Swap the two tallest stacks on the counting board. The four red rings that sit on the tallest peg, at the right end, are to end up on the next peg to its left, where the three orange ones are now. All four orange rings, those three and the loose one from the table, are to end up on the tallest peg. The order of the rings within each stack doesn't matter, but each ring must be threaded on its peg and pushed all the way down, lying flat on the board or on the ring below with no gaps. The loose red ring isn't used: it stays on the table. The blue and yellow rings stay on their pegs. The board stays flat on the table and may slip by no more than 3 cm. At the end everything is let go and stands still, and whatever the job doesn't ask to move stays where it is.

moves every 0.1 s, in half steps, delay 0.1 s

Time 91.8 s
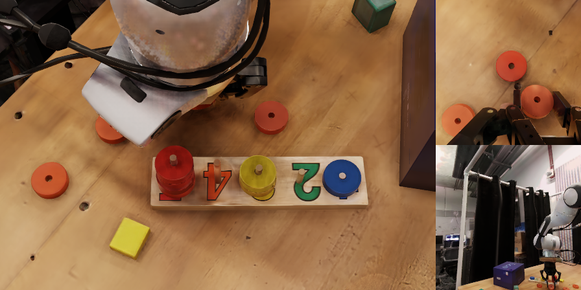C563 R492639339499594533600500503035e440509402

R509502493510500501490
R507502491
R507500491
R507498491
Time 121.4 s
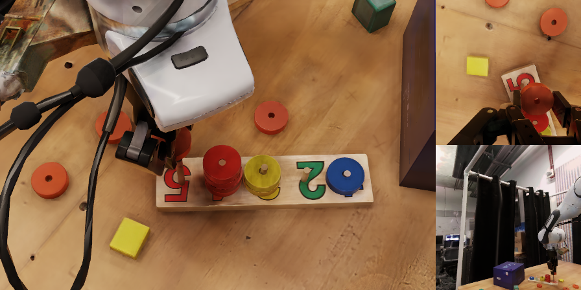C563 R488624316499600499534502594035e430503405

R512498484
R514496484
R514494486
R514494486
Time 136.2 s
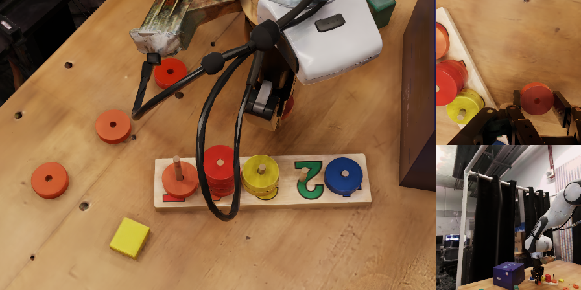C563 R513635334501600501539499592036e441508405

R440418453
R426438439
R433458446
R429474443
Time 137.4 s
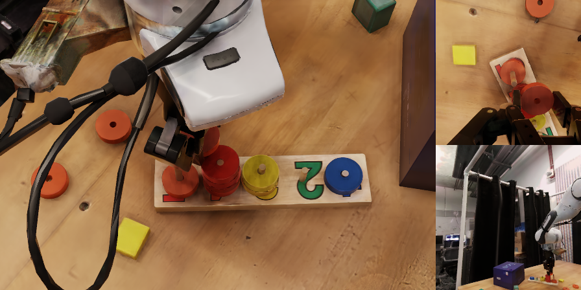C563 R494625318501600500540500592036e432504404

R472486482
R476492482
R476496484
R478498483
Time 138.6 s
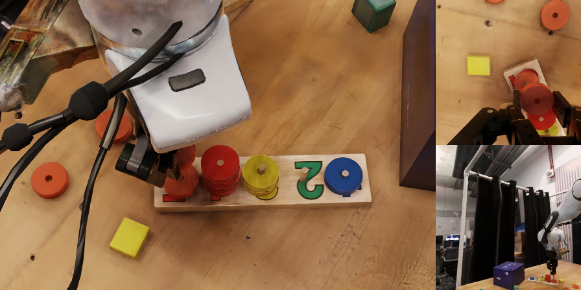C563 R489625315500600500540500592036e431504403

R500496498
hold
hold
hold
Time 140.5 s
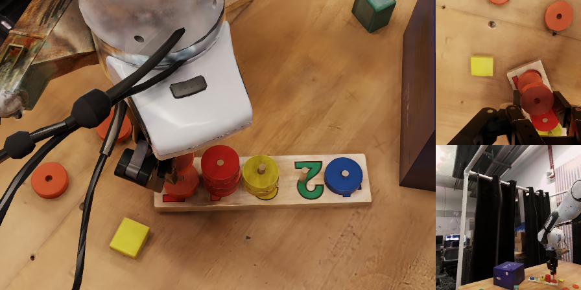C563 R488625314499600500539500592036e432505403

R502504500
R502504500
R502506502
R502506502
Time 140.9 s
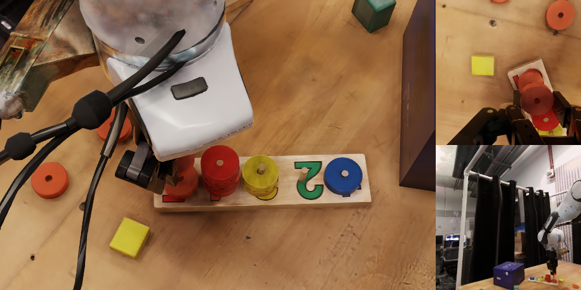C563 R489626313499600500539501592036e432505403

R500508502
R502510502
R502514502
R502516502
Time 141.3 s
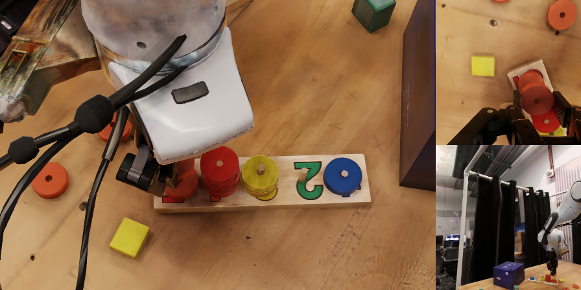C563 R489627313499600500539501592036e432505402

R501516504
R501516504
R501518506
R503516507
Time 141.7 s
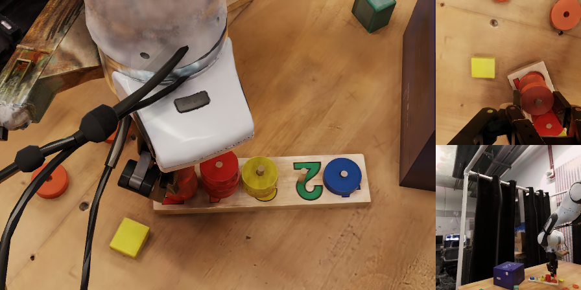C563 R488629313498600499539501592036e434506401

R503516507
R503518507
R503516508
R503518508
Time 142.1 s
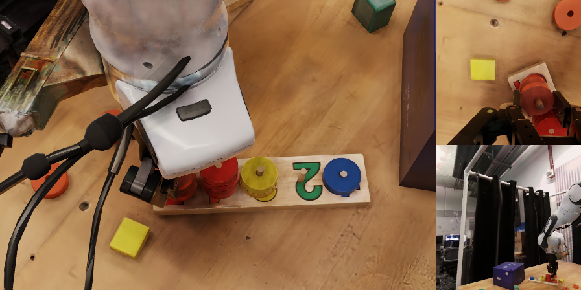C563 R488632312498600499539502592036e435507401

R503518508
R503516508
R503516508
R503518510
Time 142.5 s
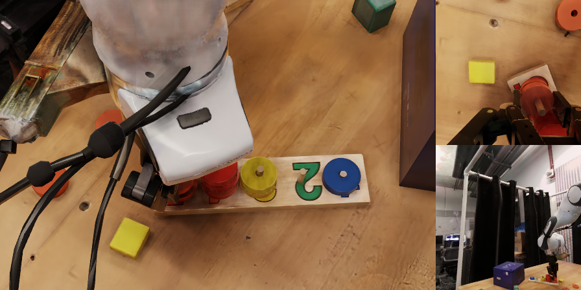C563 R488634312498600499539502592036e435508400

R503516510
R503510510
R503506510
R503504510
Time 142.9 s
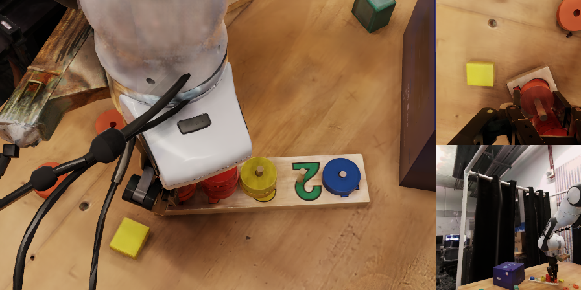C563 R488636313498600499540502592036e436508399

R503504510
R503504510
R503504510
R503504510
R501504510
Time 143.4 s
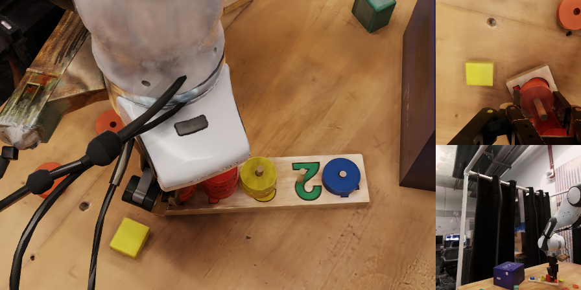C563 R488636313499600499540501592036e436508399

R501504510
R501502510
R501502510502500498521
R501502510502500498521
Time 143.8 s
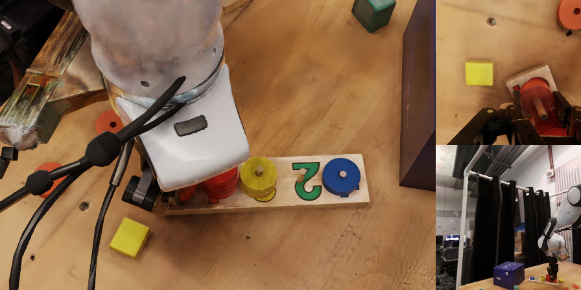C563 R489636313499600499540501592036e436508399

R501502510502500498521
R501500508500500500514
R500490502500500500506
R498484502
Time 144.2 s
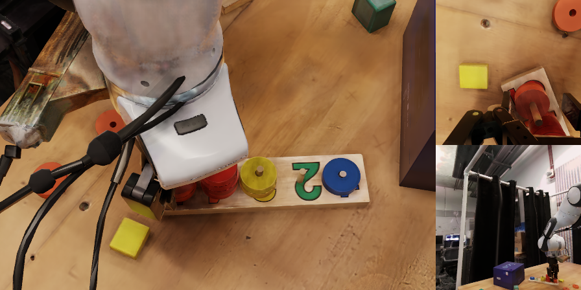C563 R489637314500600500540500592056e436508399

R498474502
R495464503
R495452503
R493444505
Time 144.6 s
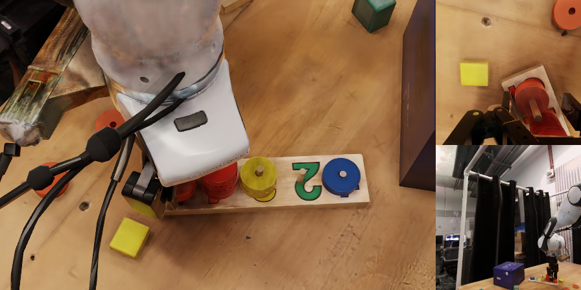C563 R489636314500600500540500592056e435508400

R491438507
R489436507
R476444515501496504500
R465452521499492506500
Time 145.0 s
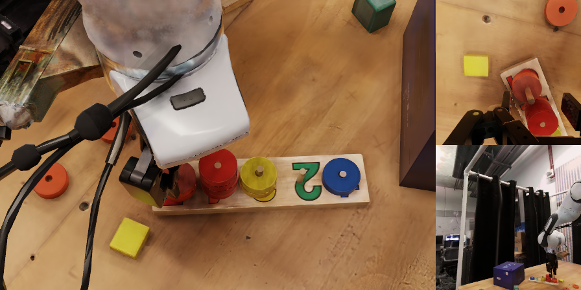C563 R490629314502600500540499592056e432505402

R440466540499486506500
R421474559499482508500
R406486576499480506500
R399492583499478504500
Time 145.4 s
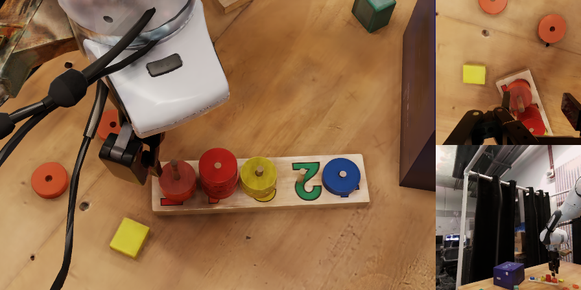C563 R484626319501600501534499594056e427502406

R413510572497480504500
R429524559495482503500
R453530536496486501500
R469532516496490501500
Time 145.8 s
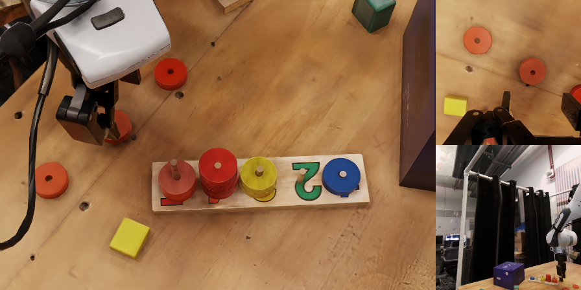C563 R474629329501600502526498597056e420498411

R482518501495492503500
R487506494497496504500
R491498491
R493496489
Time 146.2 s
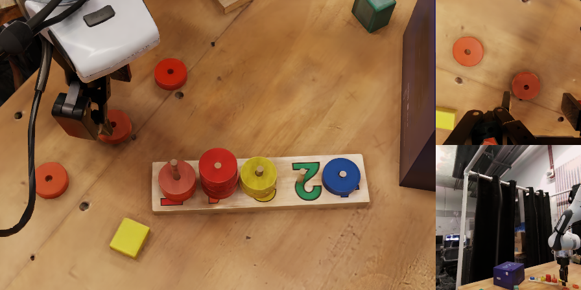C563 R472633332501600501523499597056e419498412

R493496489
R493496489
R493496489
R495496489
R497496492
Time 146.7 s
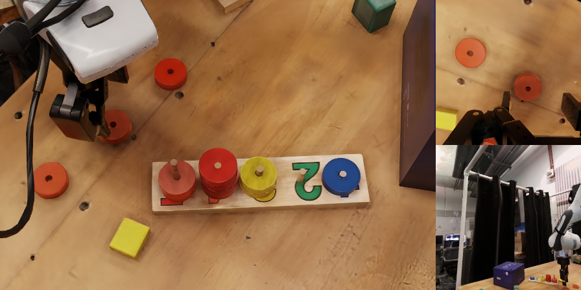C563 R471633331500600501522499597056e419498412

R501498496
hold
hold
hold
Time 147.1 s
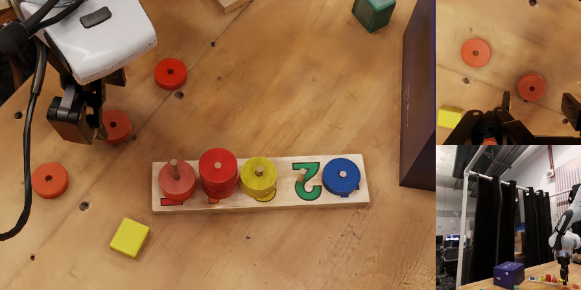C563 R471632330500600500522500598056e419498412

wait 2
R500508502
R500514500
R500524500
R502534500
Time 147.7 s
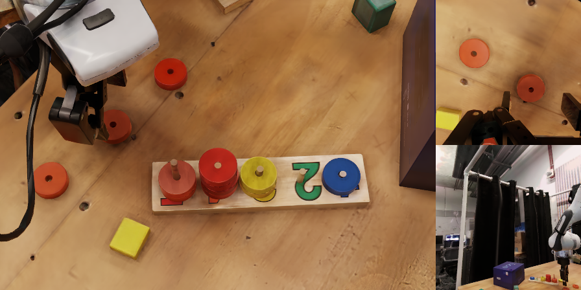C563 R470633331499600500522500598056e420498411

R504534499
R507532497
R508528497
R508526497
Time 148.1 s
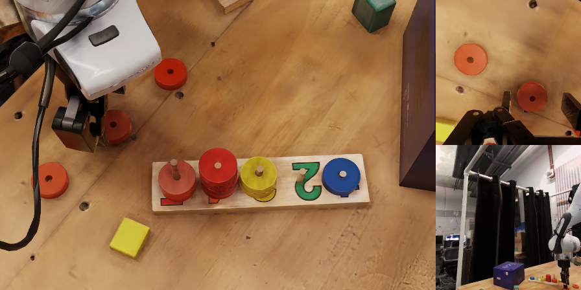C563 R470637331497600501522500598056e422499409

R510522497499502494500
R510520497499502494500
R512516500499502494494
R512512500499502494494
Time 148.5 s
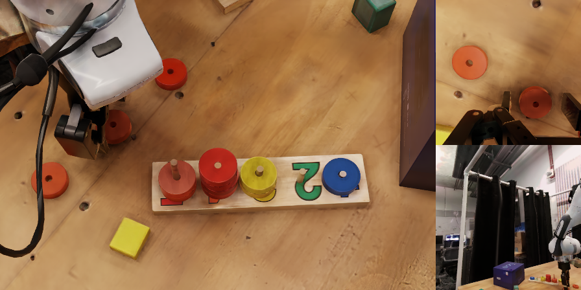C563 R469641330496600500522500598055e424500408

R512510500499502492492
R512508502499502492500
R512506502499500492494
R512506502499500492500
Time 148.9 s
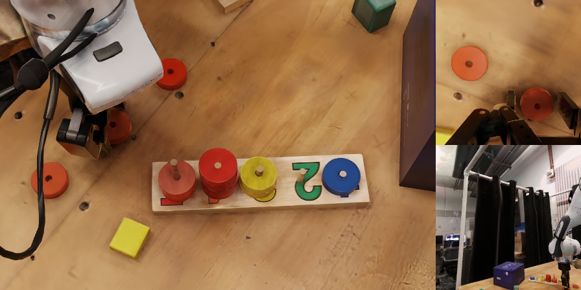C563 R469641330497600500522501598047e425501407

R512506504499500494494
R512504504501500494500
R508504503
R504504503
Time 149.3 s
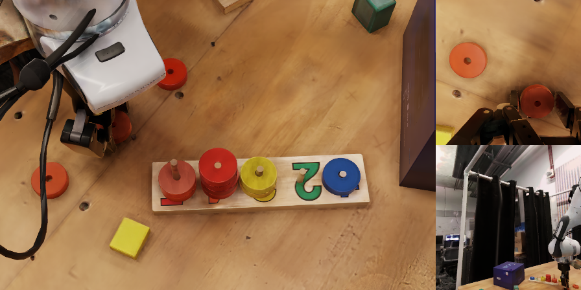C563 R471642330498600500522500597041e425501407

hold
hold
R496502501
R496502501
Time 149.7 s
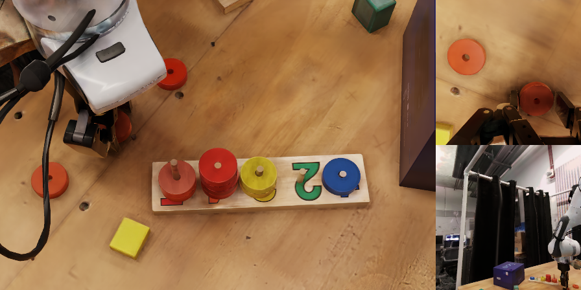C563 R471642330499600500522500598041e425501407

R496502501
R496502501
R496502501500500500460
R496502501500500500460
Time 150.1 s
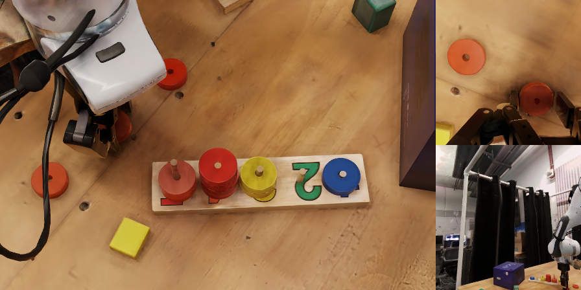C563 R471642330500600500522500598040e425501407

R495502503500500500461
R495498505500500500464
R495498505500500500464
R495498505500500500464
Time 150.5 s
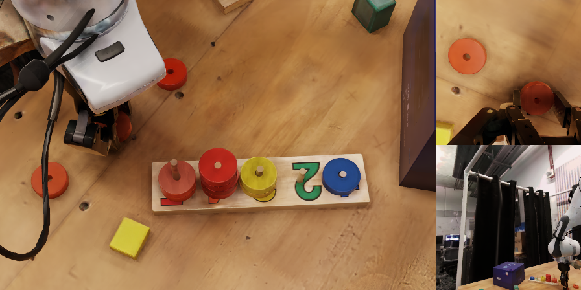C563 R471641330500600500522500598036e425501407

R495498505
R495498505
R495498505
R495498505
R495494505
R495490505
R495480505
R495472505
R495458505
R495444505
R495426505
R495412503
R503404490
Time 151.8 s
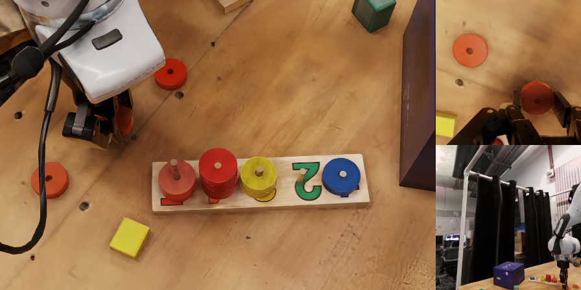C563 R472637330502600500522500598036e423500409

R513400478
R526418461499502506490
R535438450499504508490
R542462445501504508490
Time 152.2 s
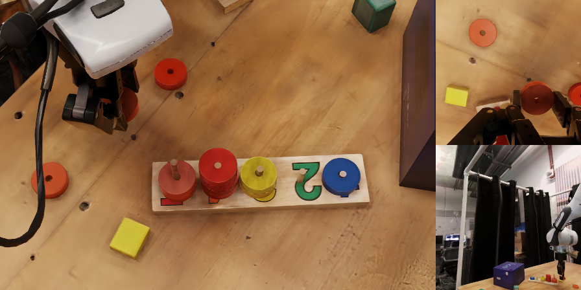C563 R476625327504600500521499598036e419498412

R544482446501504508490
R539494453501504508490
R536502459503504508490
R531500466503506507490
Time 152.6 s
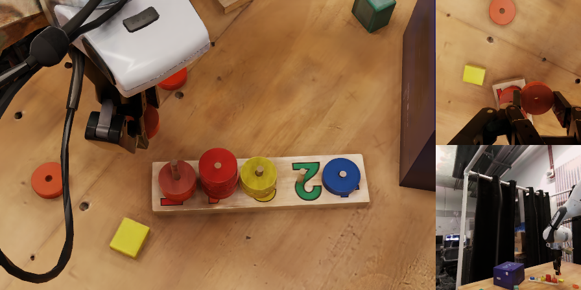C563 R482622320503600499520501598036e423500409

R529498470503506507490
R524494475503506505490
R521492479503506505490
R516492484503506505490
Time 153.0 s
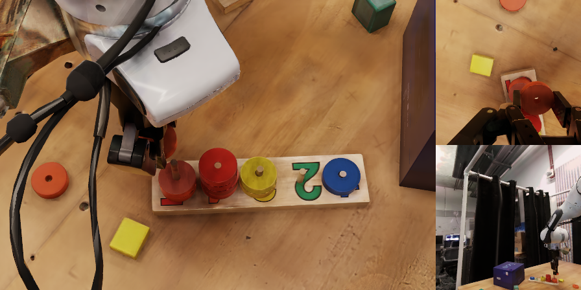C563 R485624316502600499520501598036e427502406

R514494486503506505490
R512498488503506505490
R512502488503506505490
R509500491503506505490
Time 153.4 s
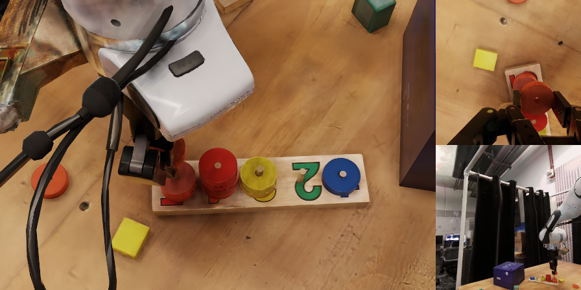C563 R487624314501600499520501598036e429503404

R507496493503506505490
R505492497502506502490
R503488496502506502490
R502488498502506502490
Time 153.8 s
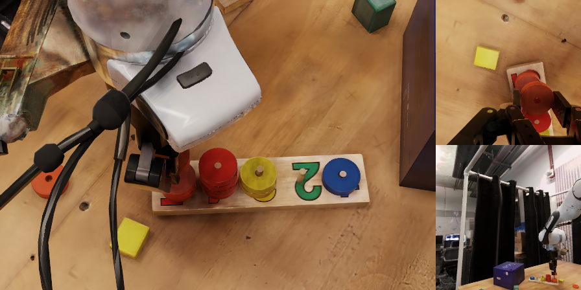C563 R488626314501600499520501598036e430504403

R502488498502504502490
R500490498
R500492500
hold
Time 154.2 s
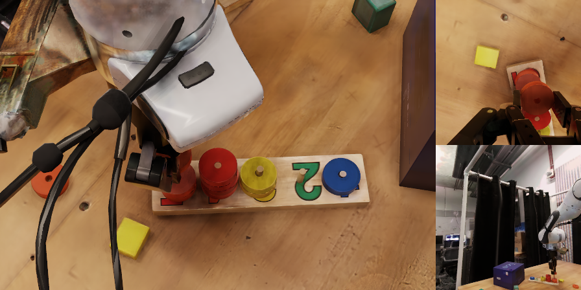C563 R488624313501600500522500598036e430504403

hold
hold
hold
R499504496
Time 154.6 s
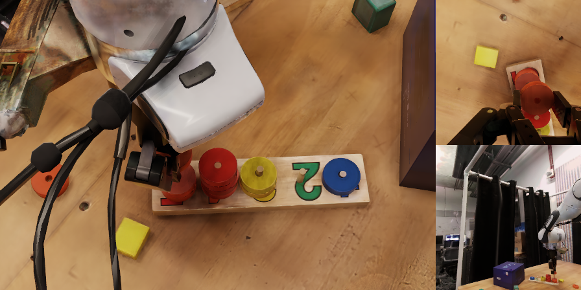C563 R488624314501600500522500598036e430504403

R501508494
R501508494
R501508494
R501504494
R501504496
R501502496
